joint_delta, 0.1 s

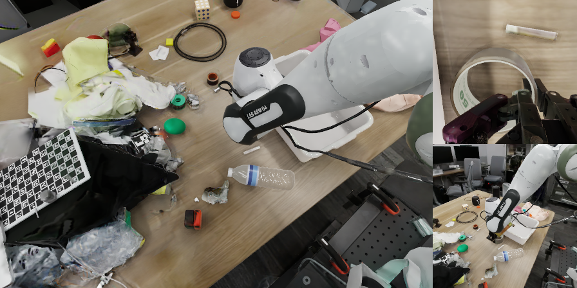R joints 19 44 -12 -111 15 154 4, 602 66 33, 1 0 -100, 14 99 0, 6. Camera 310 406 826, 35 -28 -89, -62 -78 0

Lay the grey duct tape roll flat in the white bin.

R531426472476481445522494
